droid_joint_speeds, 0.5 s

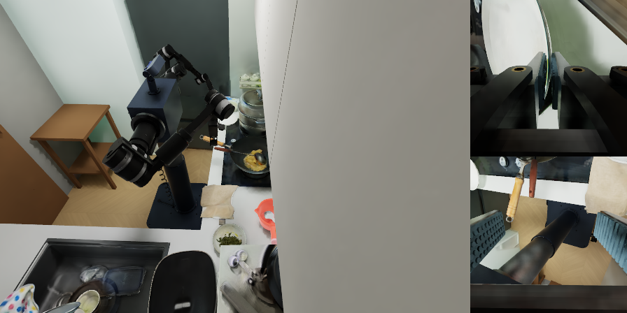R joints 33 41 -85 132 102 44, 334 -195 403, -8 40 -91, 6 -91 -40, 82. L joints 57 -25 -93 1 -59 42, 300 555 22, 42 -59 -69, -41 55 -73, 5. Camera 475 -1064 1159, -3 70 -72, 100 4 0

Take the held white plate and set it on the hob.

[0.00, 0.00, 0.00, 0.00, 0.00, 0.00, 0.00, -0.06, 0.14, 0.04, 0.06, 0.10, -0.07, 1.00]
